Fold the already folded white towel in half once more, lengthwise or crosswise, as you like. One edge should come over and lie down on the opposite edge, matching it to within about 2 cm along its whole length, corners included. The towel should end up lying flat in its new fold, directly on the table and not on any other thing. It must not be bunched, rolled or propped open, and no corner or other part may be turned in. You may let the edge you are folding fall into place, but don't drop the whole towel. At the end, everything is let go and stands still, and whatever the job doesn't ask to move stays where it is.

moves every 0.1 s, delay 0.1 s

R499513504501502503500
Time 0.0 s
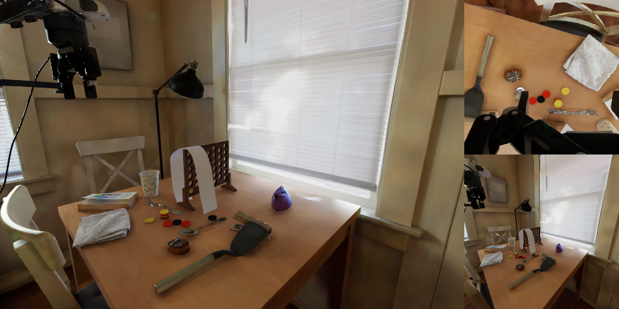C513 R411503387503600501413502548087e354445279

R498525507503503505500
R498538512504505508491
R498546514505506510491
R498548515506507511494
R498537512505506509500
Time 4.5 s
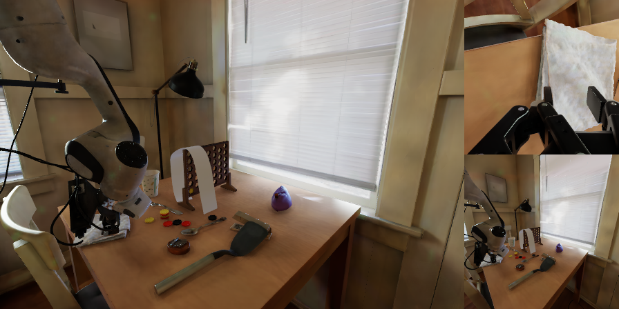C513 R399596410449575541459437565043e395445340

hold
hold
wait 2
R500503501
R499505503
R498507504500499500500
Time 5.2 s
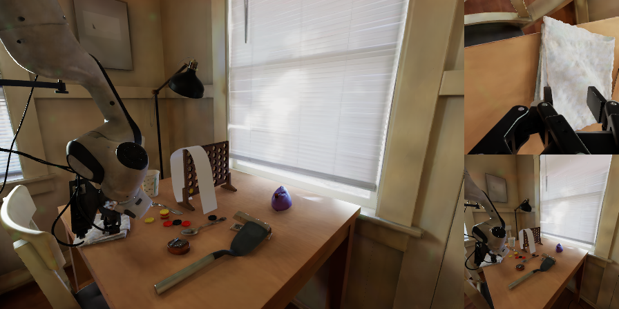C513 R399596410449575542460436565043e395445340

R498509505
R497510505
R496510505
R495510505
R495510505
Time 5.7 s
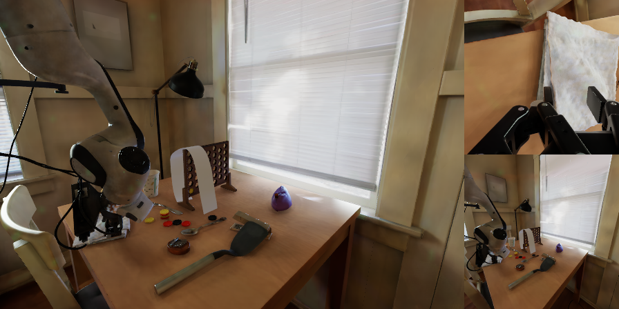C513 R399599411448574542459435565043e396447343

R495510505
R495510504
R495510504
R495510504
R495510504
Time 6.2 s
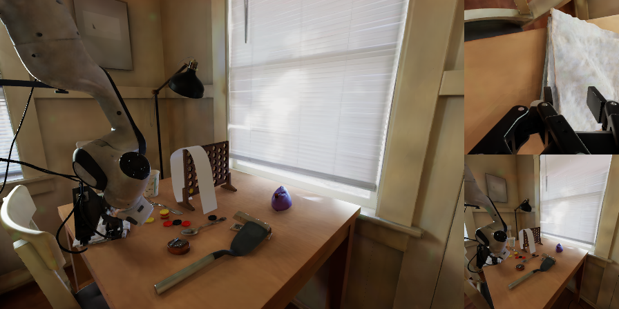C513 R398602412448574543460435564043e398449346

R496509503
R497509502
R497509501
R497509501
R497509501
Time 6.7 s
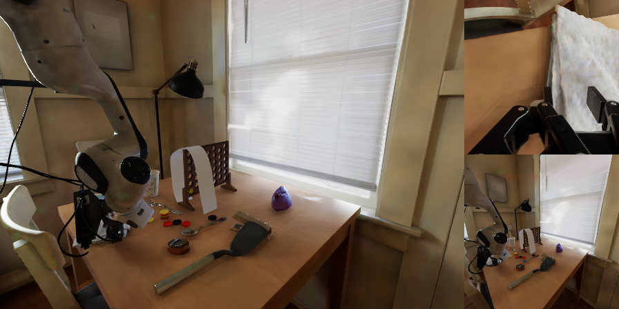C513 R398604413448574543460435564043e399451349

R497511499
R497513499
R500500500500500500500
hold
hold
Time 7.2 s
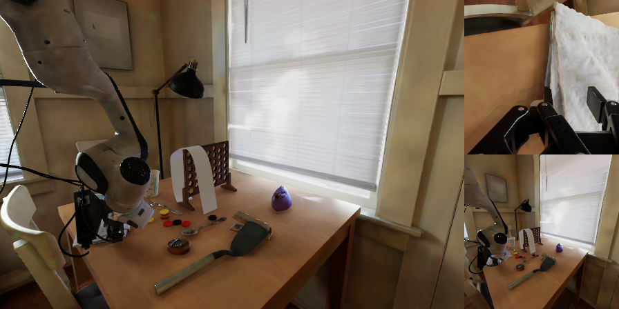C513 R398604414448573544460434564043e399451349

hold
R499502500500500500483
R499505500500500500483
R499506500500500500476
R499507500500500500486
R499505501500500500474
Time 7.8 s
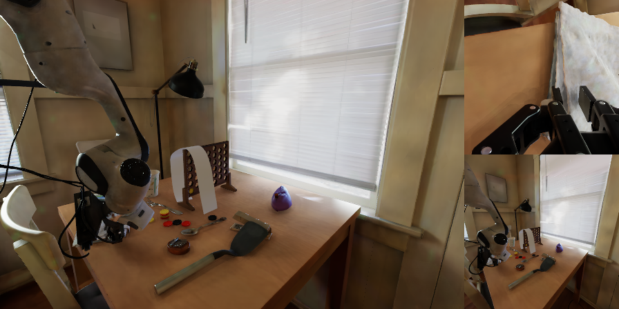C513 R398605414448573544460434564022e399451349

R499503501500500500481
R498502501500500500484
R498502500500500500487
R498502500499500500487
R498502500499500500488
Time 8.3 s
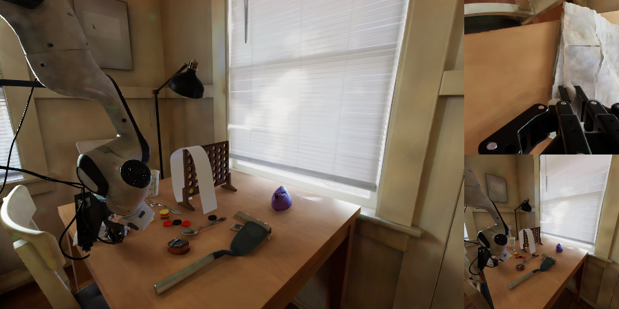C513 R399606414448573544460434563012e399452350

R498502500
R499502500
hold
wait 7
R501489497492499495490
R500478495485499491490
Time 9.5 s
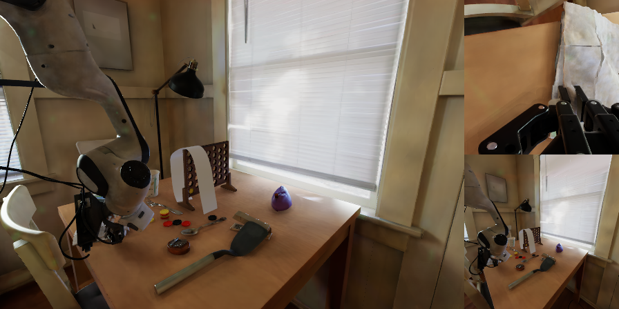C513 R398606414448573544460434564012e399451350

R501471496479498486490
R500465499478498484490
R497461502479499484490
R497461502479500485490
R499464499479501486490
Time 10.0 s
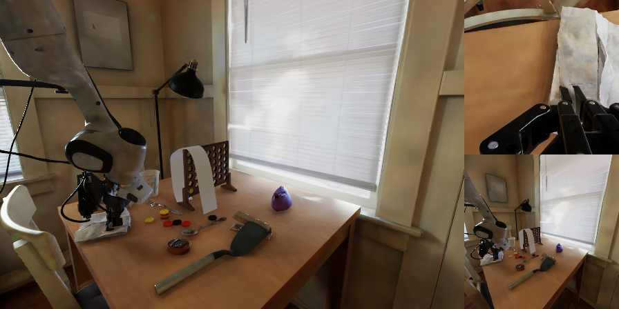C513 R399600416461590520450461577009e391447346

R501467498480502486490
R502470499480502486490
R500472499478501488490
R500474500477501488490
R502476502477501487490
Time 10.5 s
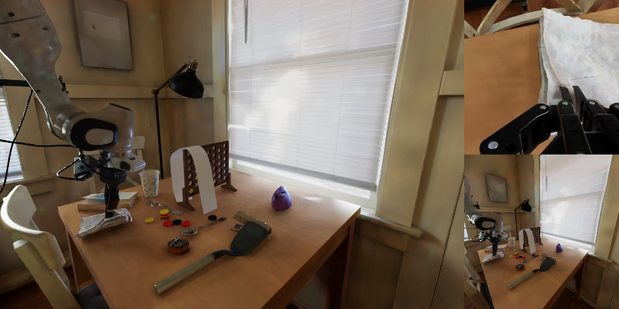C513 R398591418479598496445492583009e386444342

R502480504476501486490
R501485506475501486490
R501489507475501485490
R502491509475501484490
R503493510474500484490
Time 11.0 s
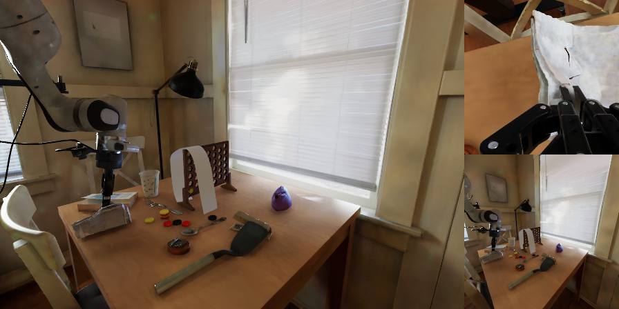C513 R395585421494595470447522582009e382448348

R504493511474500484490
R504495512474500483490
R505496513474500482490
R505497514474500482490
R504498515475500482490
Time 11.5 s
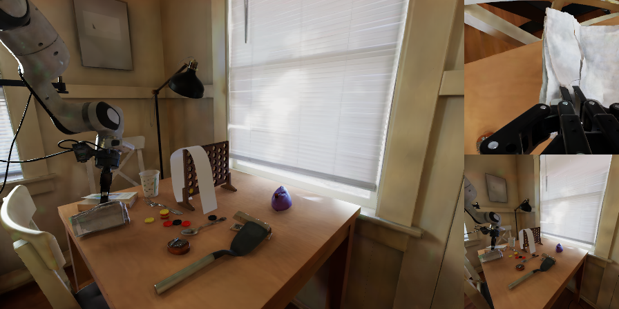C513 R391585425509583445453553571009e377460364

R503503518481500486490
R503507520488500490490
R502507521493500493490
R501503521495500494490
R498499521496500495491
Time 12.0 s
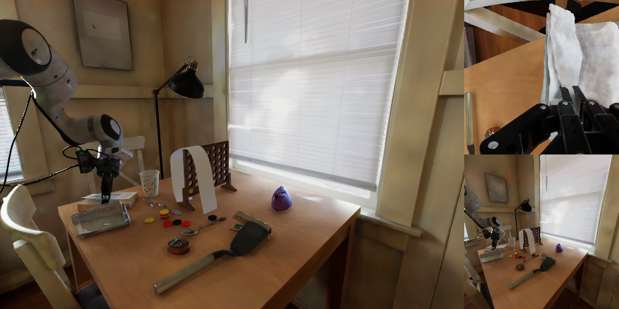C513 R388591432517572432459568561009e373477377

R495499521496500496491
R493500522500500499514
R492501522504501501511
R494497516504501502510
R495496515509501505500
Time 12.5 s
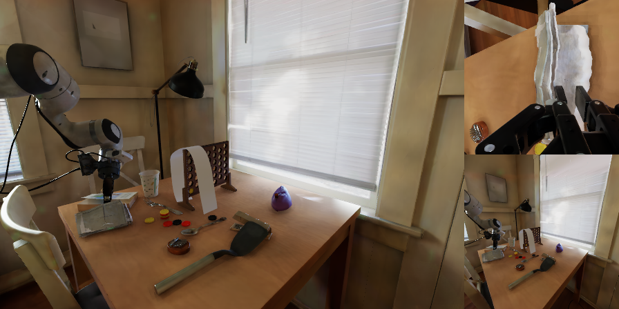C513 R384596440518573434458566562019e372486381

R496496514512501507500
R498494508510501507500
R500490501509501507500
R500487497509500507500
R500487496509500508500
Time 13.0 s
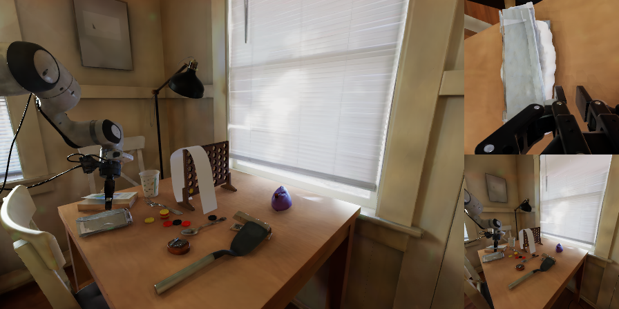C513 R381601448512583445455554572019e373484381

R500485493507499507500
R501485492506499506500
R501486492505499506500
R500487492504499505500
R502487491502499504500
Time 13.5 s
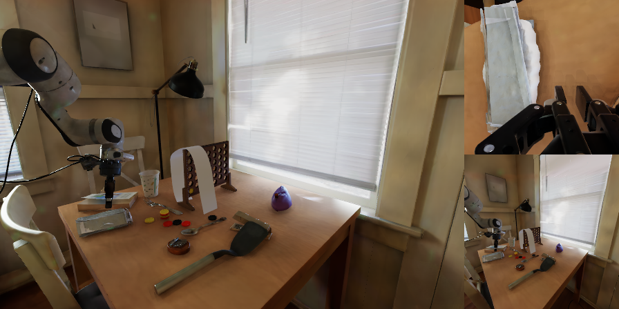C513 R379602451506589454452543577019e375479378

R503486489501499503500
R504486489
R505486489
R505485489
R505485489
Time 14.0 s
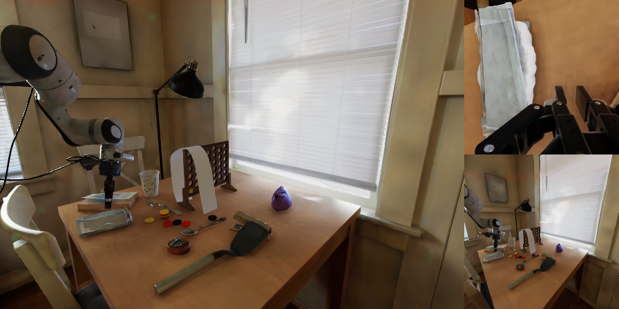C513 R379602451504590456452540578019e375477378

R505486490
R503489492
R502494494
R501499497
R501502499
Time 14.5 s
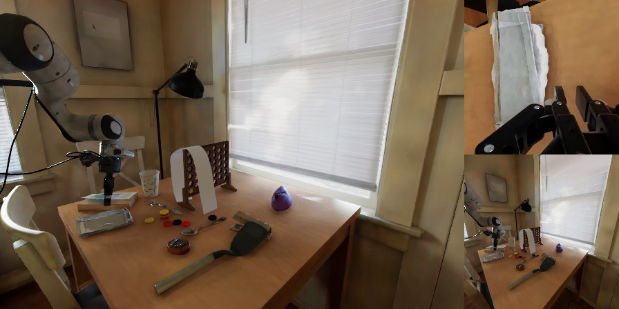C513 R380598448503590456450539577019e376474375

R501503501
R501503502
R500502503
R500502503
R500502503
R500502503
R500502503
R500502503
R499502503
R499502503
R500501502
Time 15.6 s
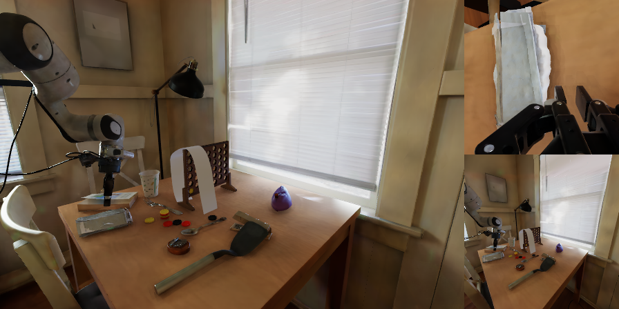C513 R380598448503590456450540577019e376473375

hold
hold
hold
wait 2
R499490500506500504500
R499481501512500508500
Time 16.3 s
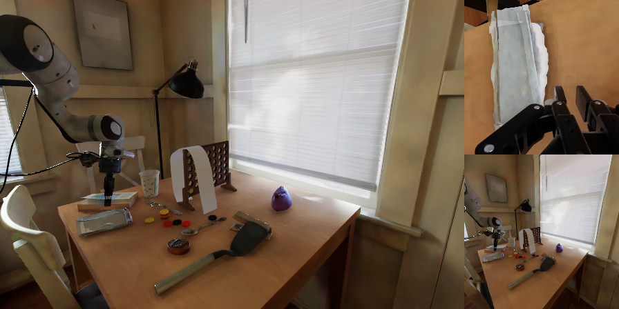C513 R380598449503590456450539577019e376473375

R503469494518500511520
R508459483522500514520
R512455469523500514540
R514455458523500514537
R511457455518499511540
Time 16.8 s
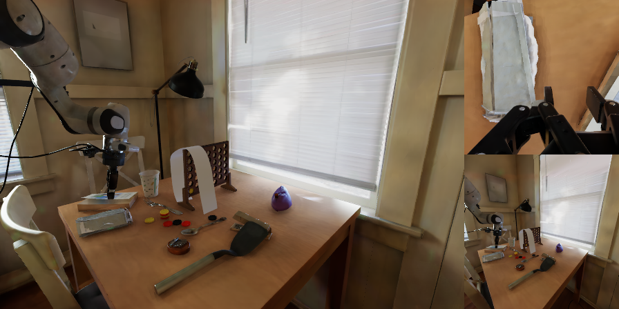C513 R382590451489597477447514584046e380462366

R508458456513499507537
R502470466509499504527
R497481477506499502518
R495492484504499500509
R495498489
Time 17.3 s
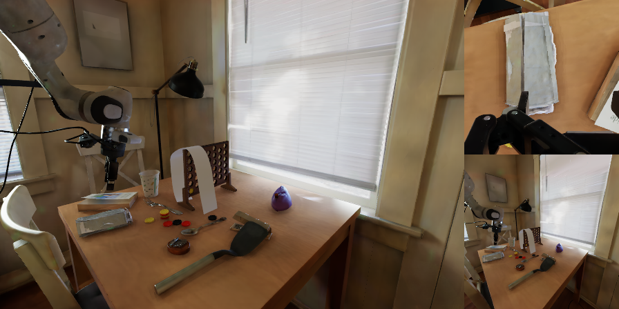C513 R386578442481597489446499584087e384449350

R497500491
R498499492
R499497493
R500496494
R501496496
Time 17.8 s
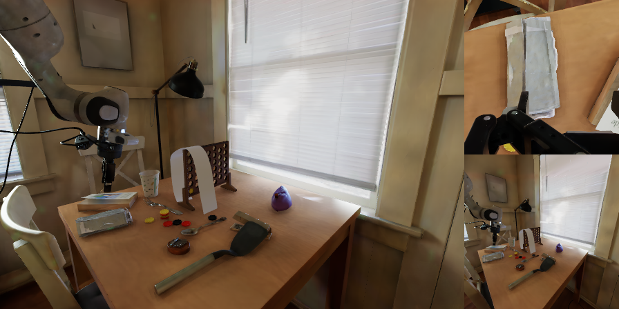C513 R385579440481598491446498584087e383448349

R501498498
hold
R501502501
R501502502
R501502502
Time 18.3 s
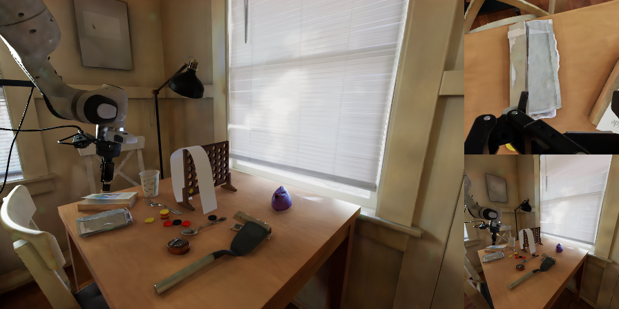C513 R385578439481598491446497584087e383447347

R501502502
R501502502
R501502502
R501502502
R501502502
R500502502
R500502502
R500501502
R500500503
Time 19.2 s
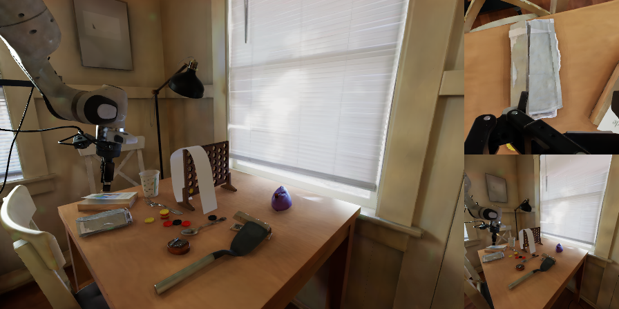C513 R385578439481598491446497584087e383447347

R500500503
R500500502
hold
hold
hold
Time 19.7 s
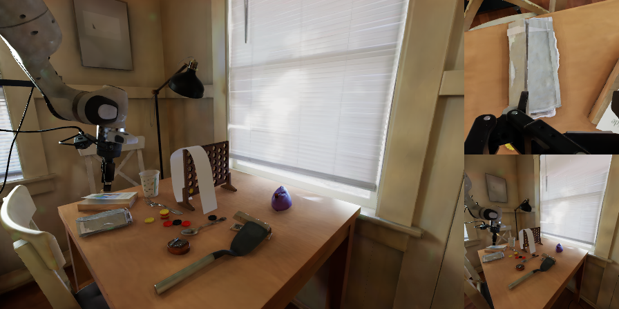C513 R385578440481598491446497584087e384447347

hold
hold
hold
hold
hold
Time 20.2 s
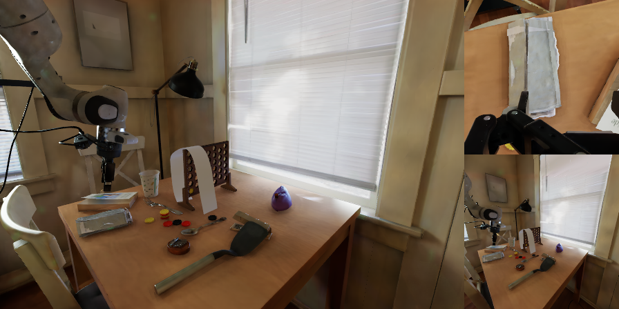C513 R385578440481598491446497584087e384447347

hold
hold
hold
hold
hold
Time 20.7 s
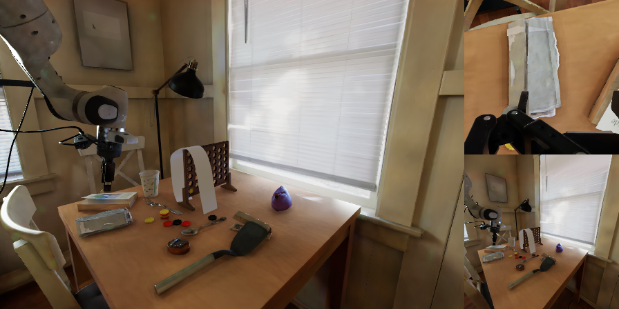C513 R385578440481598491446497584087e384447347

done
